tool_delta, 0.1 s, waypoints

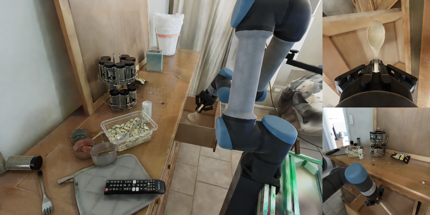R 259 616 971, -33 92 22, -77 -39 50, 12. Camera 799, 2 53 85, 100 -4 0

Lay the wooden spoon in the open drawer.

R516505595501501500490
